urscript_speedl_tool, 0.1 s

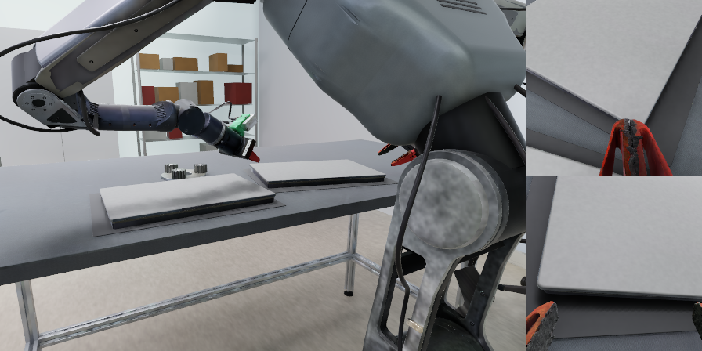R 388 191 1050, -86 51 1, -16 -28 95, 76. L -21 169 898, 62 52 59, 69 0 -73, 0. Camera 254, 0 23 97, 100 0 0

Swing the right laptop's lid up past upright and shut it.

speedl(in_tool([-0.048, 0.004, 0.029, 0.00, 0.00, 0.00]), a=5) # right
rq_move(47) # right
speedl(in_tool([0.000, 0.000, 0.000, 0.00, 0.00, 0.00]), a=5) # left
rq_move(255) # left
